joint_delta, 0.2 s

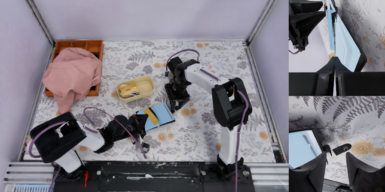R joints 26 115 85 -58 -9 10, 300 -122 45, -3 16 -99, 28 -95 -16, 35. L joints -53 91 15 52 10 93, 231 17 66, 42 -82 -39, -17 36 -92, 0. Camera -173 8 964, 50 2 -87, 1 -100 -2

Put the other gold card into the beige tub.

R489468486497506631501 L492512523478509495499
